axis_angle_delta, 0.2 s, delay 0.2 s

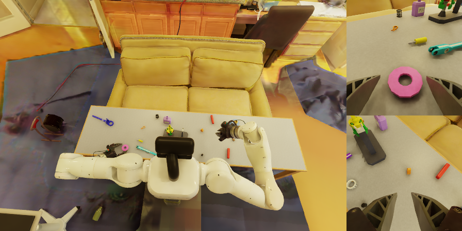R 334 -285 396, 35 43 -83, 78 -63 0, 21. L 245 390 223, 64 -59 -49, -67 -74 0, 69. Camera -164 -8 1500, 49 3 -87, 6 -100 0

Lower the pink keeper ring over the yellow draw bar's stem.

right position: 0.0 0.0 0.0; gripper: 2.2
left position: 0.4 -0.4 -0.6; rotation: 0.39 0.85 -0.35 0.3; gripper: 6.8
